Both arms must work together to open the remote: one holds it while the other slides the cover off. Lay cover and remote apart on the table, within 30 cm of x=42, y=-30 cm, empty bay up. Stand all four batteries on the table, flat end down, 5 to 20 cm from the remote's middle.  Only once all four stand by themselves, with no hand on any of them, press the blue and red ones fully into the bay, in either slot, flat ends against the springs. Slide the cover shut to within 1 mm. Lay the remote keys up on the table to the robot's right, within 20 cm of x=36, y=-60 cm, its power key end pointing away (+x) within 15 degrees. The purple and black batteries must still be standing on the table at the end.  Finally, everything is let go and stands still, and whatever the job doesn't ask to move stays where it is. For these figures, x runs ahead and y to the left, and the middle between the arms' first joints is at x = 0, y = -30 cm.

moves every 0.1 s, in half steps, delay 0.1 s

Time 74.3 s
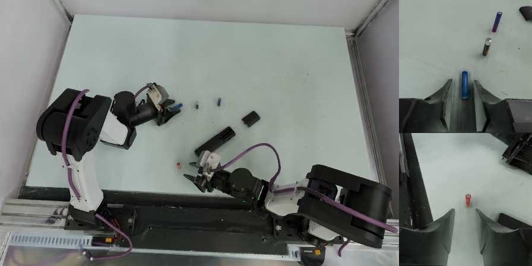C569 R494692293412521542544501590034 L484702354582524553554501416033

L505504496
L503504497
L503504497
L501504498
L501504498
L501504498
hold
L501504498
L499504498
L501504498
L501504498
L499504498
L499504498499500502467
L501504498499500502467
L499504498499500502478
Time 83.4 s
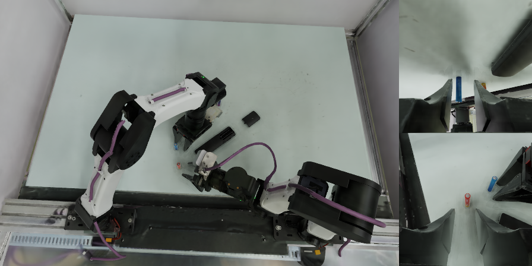C569 R492695295413524543544501590034 L487700319490599486574498432033

L386372628589450447500
L375392612593450454500
L374408596589452463500
L387426571576460475500
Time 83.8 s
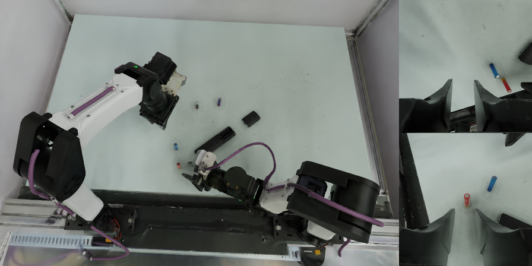C569 R492695295413524543545501590034 L467685332514596524590498456033

L399434559566464485500
L421446544552472491500
L435458528539478497500
L458466519528486502500
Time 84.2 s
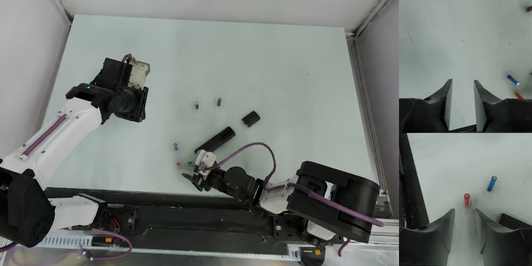C569 R492695295413524543544500590034 L455681337517586547595498470033

L473470514520492504500
L481472514516494506500
L481474512514494506500
L479474508512494507500
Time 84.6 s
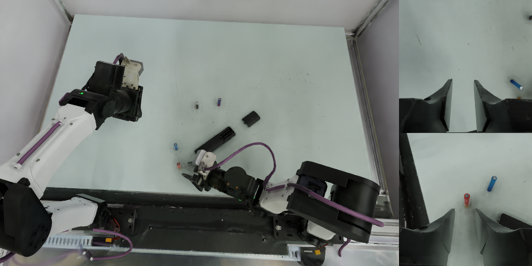C569 R492695295413524543544500590034 L454680338517584551596498472033

L479476506511494507500
L481476506510494505500
L485484505507496504500
L488492503
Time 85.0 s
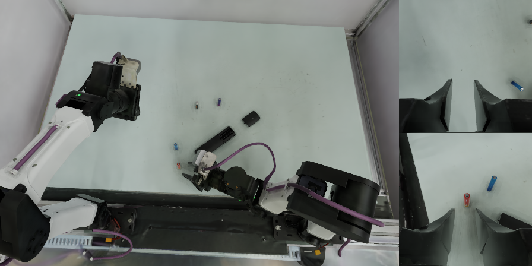C569 R492695295413525543544500590034 L452677338515582555597500474033

L494500502
hold
hold
hold
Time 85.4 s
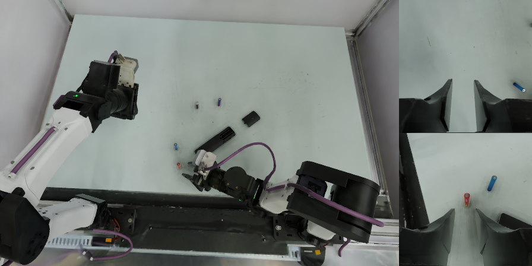C569 R492695295413525543544500590034 L451677339514582556597501475033

R493500506
R489502512
R481504514
R479508514
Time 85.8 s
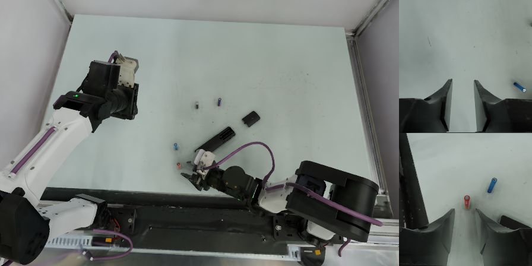C569 R490695295413524543544500590034 L451677339514582556597502474033

R483508513
R491506511
R493504511
R491506511
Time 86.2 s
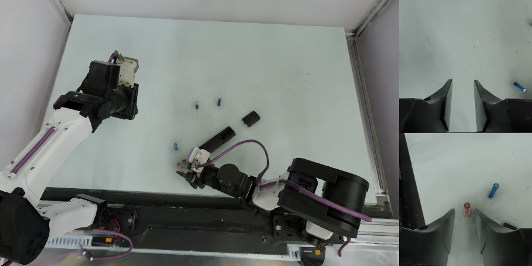C569 R488696297413524543544500590034 L451677339514582556597502474033

R487506512
R487506512
R495504510
R500504506
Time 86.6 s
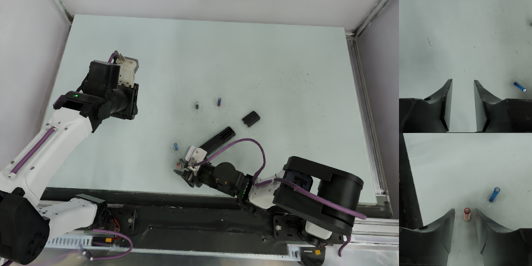C569 R486696298413524543544500590034 L451677339514582556597502474033

R504504505
R504504505
R504504505
R504504505
R503504503
R501504502
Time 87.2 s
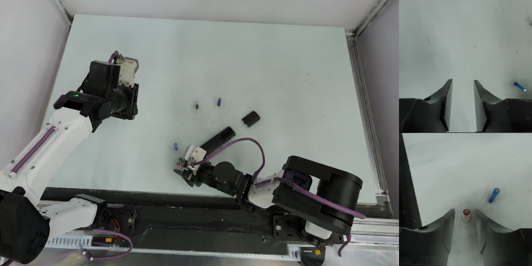C569 R486696298413524544545500589034 L451677339514582556597502474033

hold
hold
hold
hold
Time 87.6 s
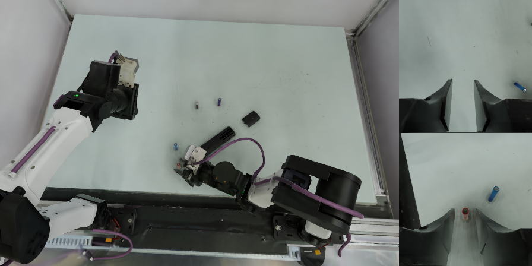C569 R486697298413525543545500589034 L451677339514582556597502474033

hold
R500498500501500502466
R500498500501500502466
R501498502501500502479
R501498502501500502492
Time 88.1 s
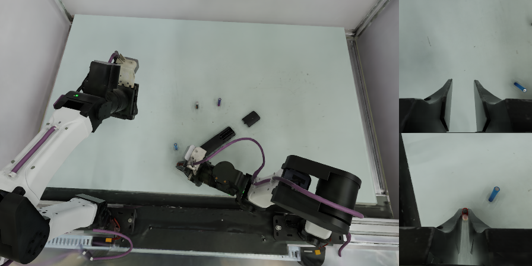C569 R486697298413525543545500590009 L451677339514582556597502474033

R500496500501500502492
R500498500501500502492
hold
hold
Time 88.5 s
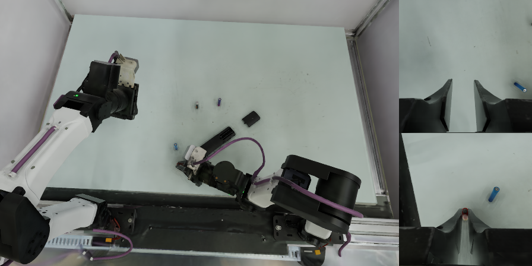C569 R486697298413525543544500590009 L451677339514582556597502474033

hold
hold
R504488499497500497492
R508480498493502492492
R529478506478512483492
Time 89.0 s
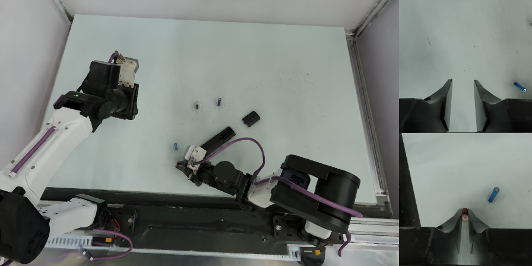C569 R486697298413526543544500590009 L451677339514582556597502474033

R546474516462522476492
R564482533443538475492
R578502539425550472492
R590528536414560471492
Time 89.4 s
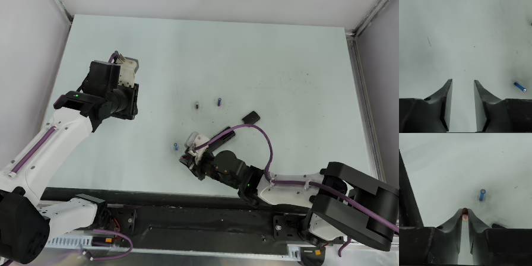C569 R491687304420536548555512582009 L451677339514582556597502474033

R598544527406568471492
R600544520407574473492
R597534519410578477492
R596524520415584479492
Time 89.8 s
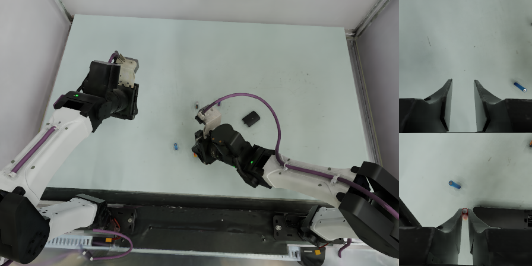C569 R502690312441563550579534551009 L451677339514582556597502474033

R596524520419586480492
R598534515418588478492
R601542510419590474492
R600536508423594473492
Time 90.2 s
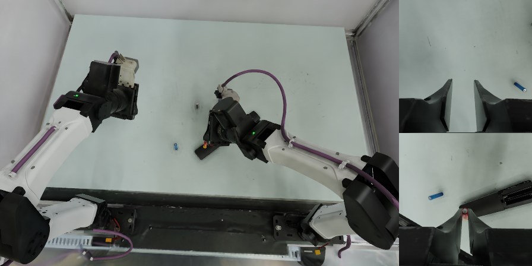C569 R511690320463581545592540503009 L451677339514582556597502474033

R596528507427594473492
R592522506434594474492
R587520506438594474492
R578520502446584474492
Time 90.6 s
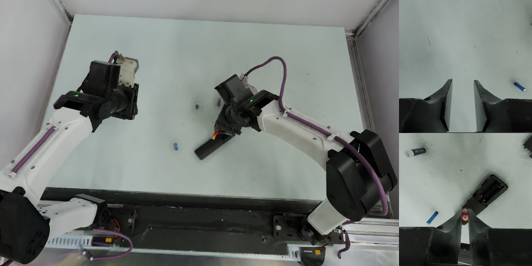C569 R520692328485594530584528454009 L451677339514582556597502474033

R570518498451576475492
R560520491460562476492
R550518487467552479492
R541520477475534480492
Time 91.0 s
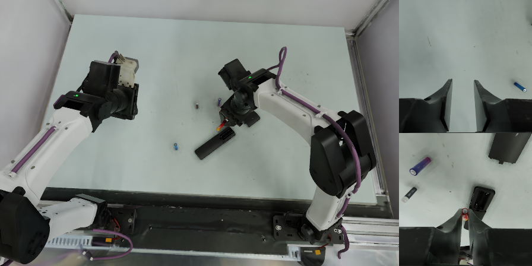C569 R525695334496598518567516427009 L451677339514582556597502474033

R535522471480522483492
R531520470485514486492
R529520473487510485492
R529518473487508485492
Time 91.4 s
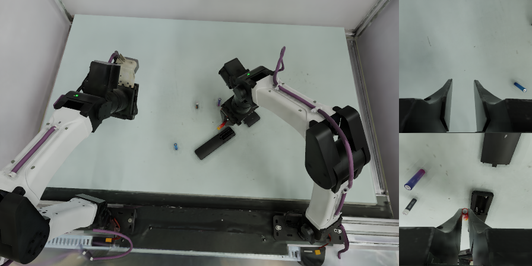C569 R526696334498599515562512422009 L451677339514582556597502474033

R531518470487506485492
R531518470487506485492
R531514470487506485492
R531514470487506485492
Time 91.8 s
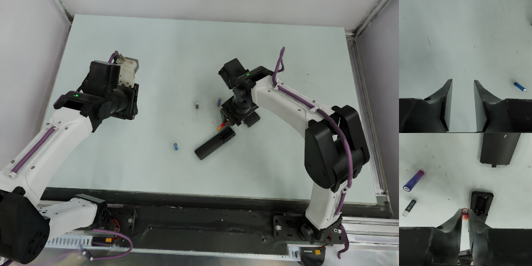C569 R526697334499599514562512422009 L451677339514582556597502474033

R531514470487506485492
R527514471488504487492
R525514472488504489492
R518512476491502492492
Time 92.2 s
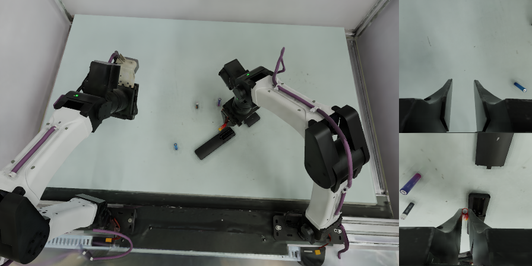C569 R528697332503599512560508421009 L451677339514582556597502474033

R512506484494502495492
R505500494
hold
R497496503
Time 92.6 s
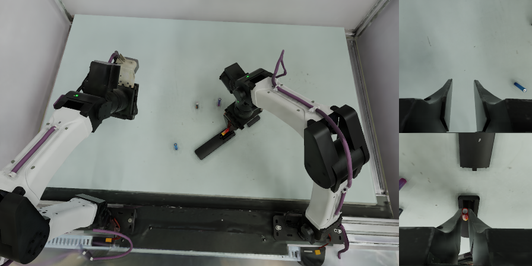C569 R530699330506599509560504420009 L451677339514582556597502474033

R497496503
R497496503
R497496503
R497496503
R497496503
R497496503
R497496503
R501500504501500498492
R506504505503500495492
R506510505500500494492
R503516503
R502520501496500495492
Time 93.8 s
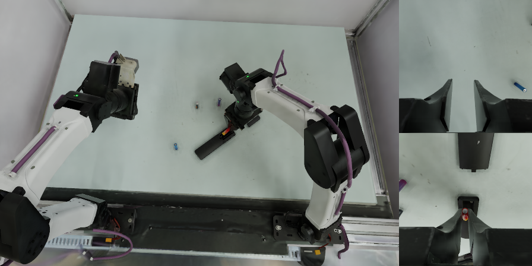C569 R530699330507599509560503420009 L451677339514582556597502474033

R501524502496500495492
R499520502
R499514502
R499510504
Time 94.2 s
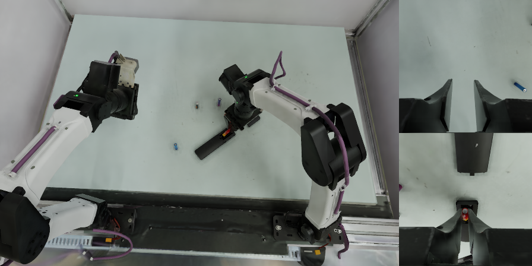C569 R531701330508599508560501420009 L451677339514582556597502474033

R499510504
R499510502
R499510502
R497506503
R497502503
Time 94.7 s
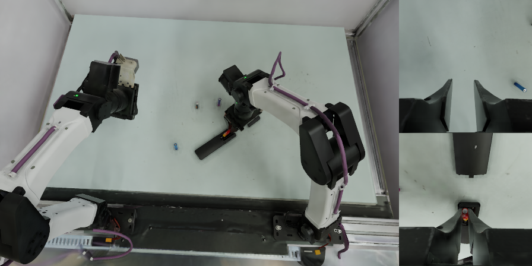C569 R531702330509599507559500420009 L451677339514582556597502474033

R495500504
R495500506
R497500505
R497500505
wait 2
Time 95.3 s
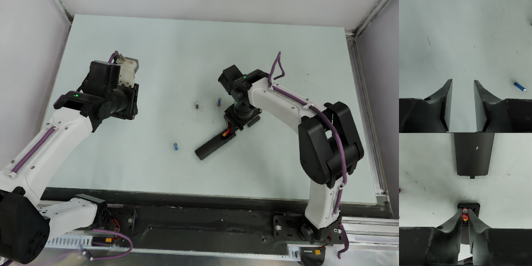C569 R531702330509599507559500420009 L451677339514582556597502474033

R501498502500500500514
R501498502500500500508
R501498502500500500507
R498496501
R498494499
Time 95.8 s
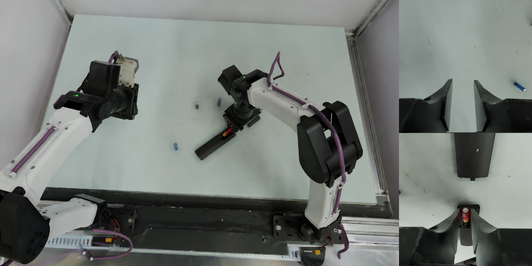C569 R531703331510599507559500420017 L451677339514582556597502474033

R498494499
R498494499
R498494499
R498496499
R498486499501500504500
R498478499504500505500
R496466499507496508500
R491454498512494511500
R461444508524468532500
R431440514534442552500
R421456502538418560500
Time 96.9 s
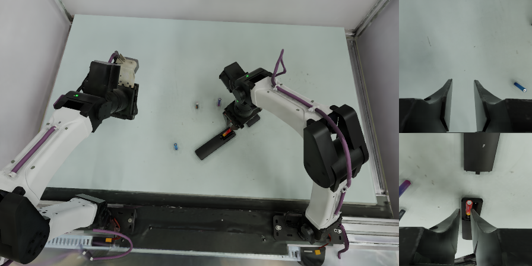C569 R528697332500599515565512425017 L451677339514582556597502474033

R417468493540404557500
R421478486544398552500
R424476483550396550500
R424472483558394548500
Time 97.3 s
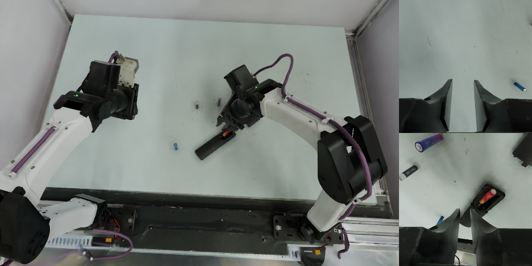C569 R519695329469592523584538461017 L451677339514582556597502474033

R423466481564394548500
R424462483572396547500
R425462480577398548500
R424462477583400548500
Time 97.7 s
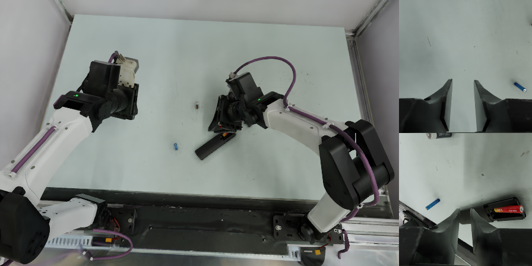C569 R512695327443578523582557510017 L451677339514582556597502474033

R424458475587402547500
R426456474591404548500
R428454475596408549500
R432458474598410550500
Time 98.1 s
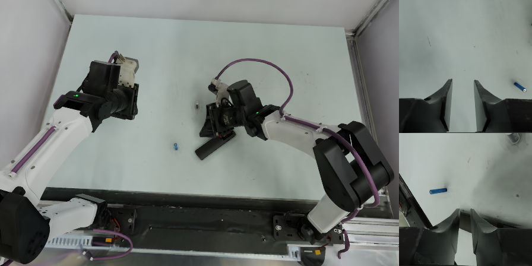C569 R503694324421559518557557559017 L451677339514582556597502474033

R435466469600414550500
R442480465595418545500
R448496459589424540500
R458502458577432536500
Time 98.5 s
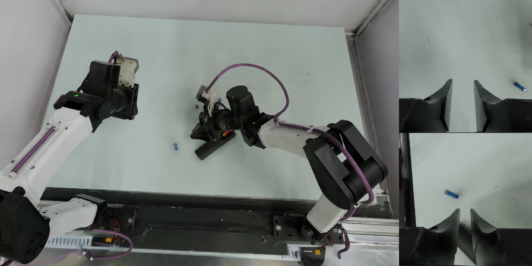C569 R496692322408538507521533592017 L451677339514582556597502474033

R467506458570440533500
R478508461554452528500
R485512463542460521500
R492506467528470517500
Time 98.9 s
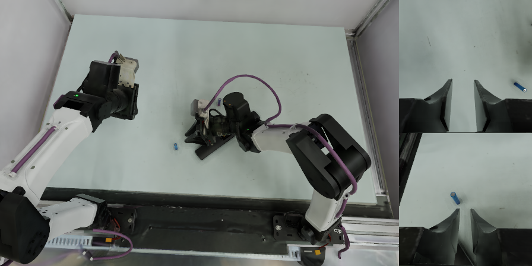C569 R491695319404529496499510599017 L451677339514582556597502474033

R496502472520478511500
R498500473513484509500
R501500475509486508500
R501502475506488507500
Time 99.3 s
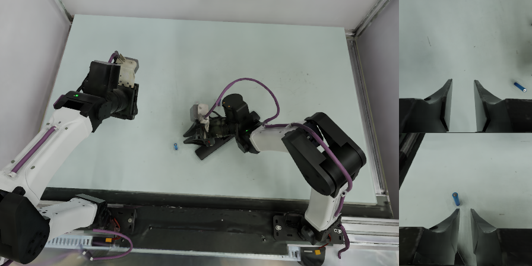C569 R491695319404527493494503600017 L451677339514582556597502474033

R501502475504488507500
R502504479502490506500
R500502485501492504500
R500502492
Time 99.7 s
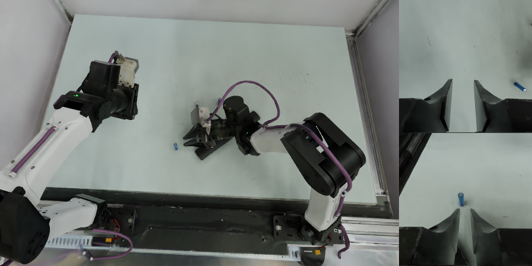C569 R491695316404524489489501599017 L451677339514582556597502474033

hold
hold
hold
hold
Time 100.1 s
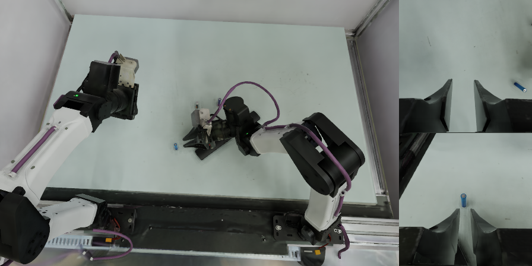C569 R491695316403523488488501599017 L451677339514582556597502474033

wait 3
R494504495499502498517
R485504490499502498517
R476506490499502498513
R474506497
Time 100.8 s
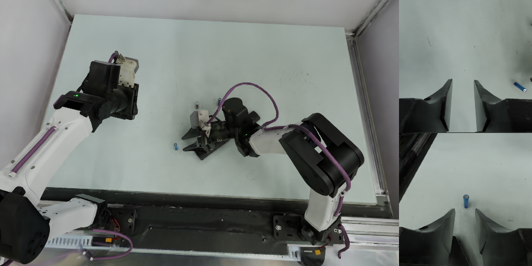C569 R489695313404524486486501599033 L451677339514582556597502474033

R477504507500506500500
R484496515500508500500
R480490518501508502500
R477486519503508503500
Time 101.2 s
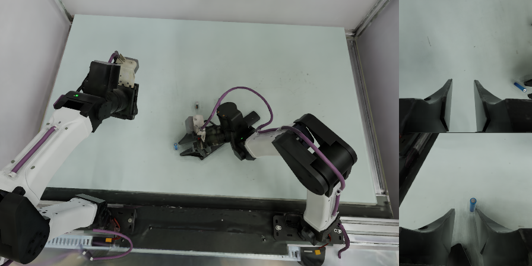C569 R487698311404525486486502599033 L451677339514582556597502474033

R472488519503506503500
R471486521503506503500
R474482524504506505500
R479476527506508505500
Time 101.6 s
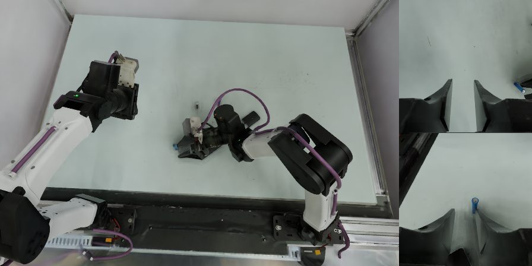C569 R485700310405526485485504599033 L451677339514582556597502474033

R483474526506508505500
R485476525506506505500
R485474525504506505500
R485474525504506505500
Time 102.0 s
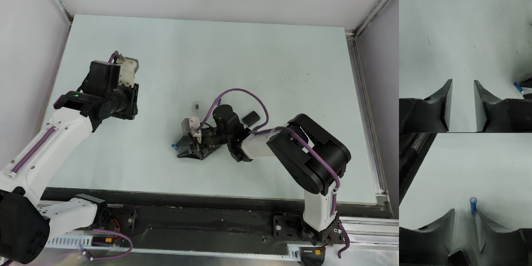C569 R485699311404526486486503599033 L451677339514582556597502474033

R486478523504506505500
R492486515503504503500
R498494507
hold
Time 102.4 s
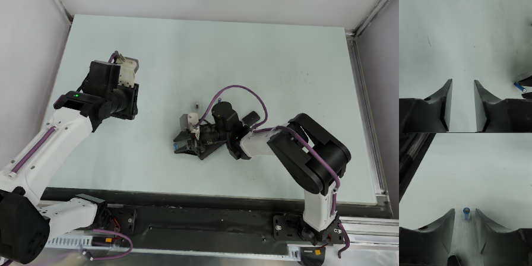C569 R483697313404524488488502599033 L451677339514582556597502474033

hold
hold
hold
R500498500500500500466
R500498500501500502466
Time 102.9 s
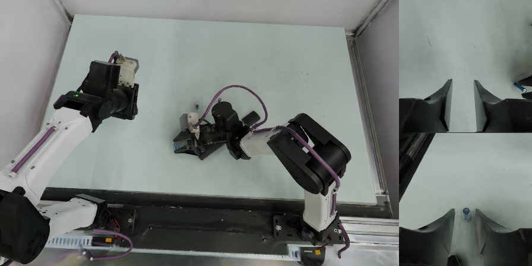C569 R483697313404524489489502599021 L451677339514582556597502474033

R500498500500500500479
R500498500500500500492
R499500498500500500492
R500500500500500500492
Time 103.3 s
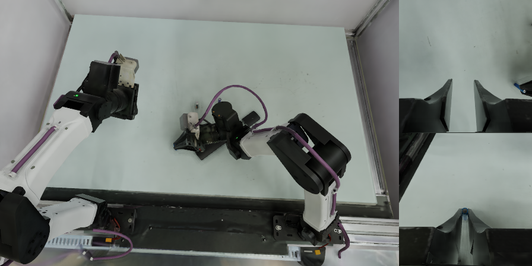C569 R483697314404524489489501599009 L451677339514582556597502474033

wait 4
R503486497499500496492
R507470496496500495492
R530466495498506478492
R551460497503512462492
R575472499515512445492
R594494499523510431492
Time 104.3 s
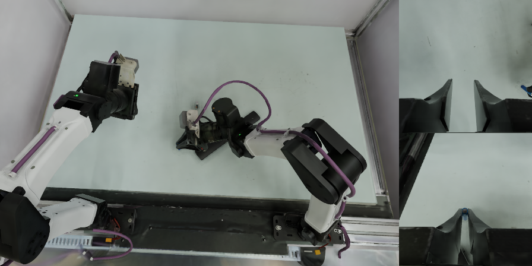C569 R487690314406534493493501600009 L451677339514582556597502474033

R610524497528500417492
R623546493528492404492
R632548494530478397492
R636538493531466393492
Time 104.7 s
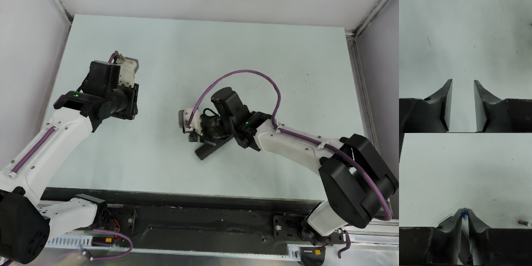C569 R499689318424565503493488599009 L451677339514582556597502474033

R629530493530454395492
R624530495524446397492
R612542492513444404492
R605548490503446412492
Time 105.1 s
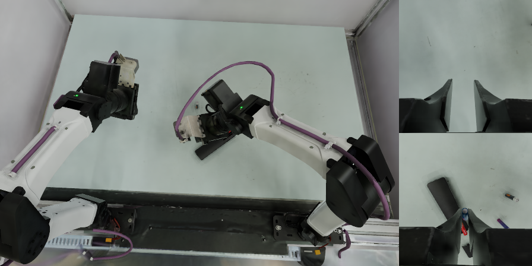C569 R511688321457590506467478592009 L451677339514582556597502474033

R588540487497452428492
R569526488498458444492
R552524485495470462492
R539526482494478473492
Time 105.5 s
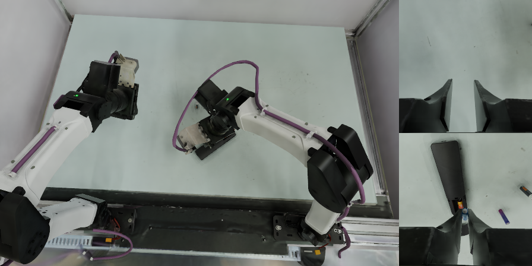C569 R518692323480598503447487584009 L451677339514582556597502474033

R528528481492486481492
R522530481492490486492
R521526479490492488492
R520524477490494488492
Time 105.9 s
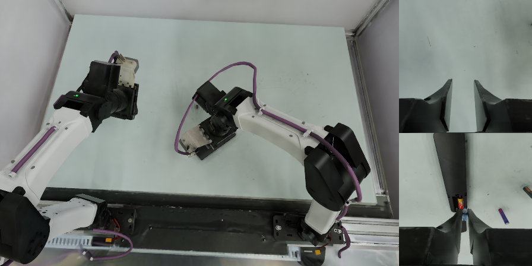C569 R519693323483599503444488582009 L451677339514582556597502474033

R522524475490494486492
R522524475490494486492
R522524475490494486492
R522524475488494489492
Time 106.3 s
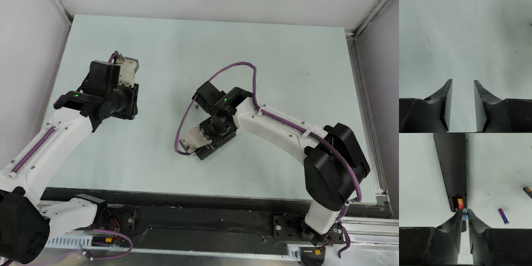C569 R519693323484599503443488581009 L451677339514582556597502474033

R520522477490496488492
R519518480491496492492
R516512483494498493492
R509506489
